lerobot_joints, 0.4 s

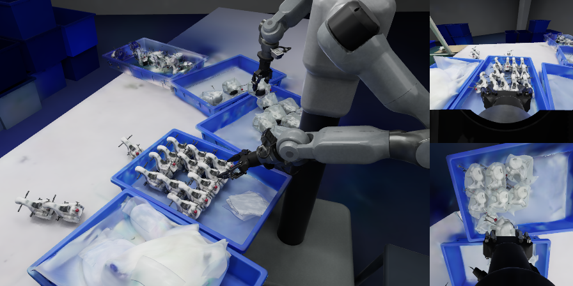R joints 48 3 -123 122 -37 3 -55, 263 -374 142, 9 -8 -99, 58 81 -1, 64. L joints 112 -74 -32 -124 -8 20 0, 286 223 150, 78 -11 -61, -15 -99 -1, 89. Camera 90 1039 923, 21 -76 -62, -96 -28 1
{"right_j1.pos": 47.9, "right_j2.pos": 2.6, "right_j3.pos": -123.3, "right_j4.pos": 122.1, "right_j5.pos": -37.4, "right_j6.pos": 2.9, "right_j7.pos": -54.8, "right_grip.pos": 72, "left_j1.pos": 112.3, "left_j2.pos": -73.7, "left_j3.pos": -31.9, "left_j4.pos": -123.5, "left_j5.pos": -8.3, "left_j6.pos": 19.9, "left_j7.pos": 0.1, "left_grip.pos": 100}

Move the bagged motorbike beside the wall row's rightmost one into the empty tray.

{"right_j1.pos": 51.7, "right_j2.pos": -7.2, "right_j3.pos": -118.9, "right_j4.pos": 117.4, "right_j5.pos": -40.1, "right_j6.pos": 15.5, "right_j7.pos": -57.0, "right_grip.pos": 25, "left_j1.pos": 112.3, "left_j2.pos": -73.7, "left_j3.pos": -31.9, "left_j4.pos": -123.5, "left_j5.pos": -8.3, "left_j6.pos": 19.9, "left_j7.pos": 0.1, "left_grip.pos": 100}
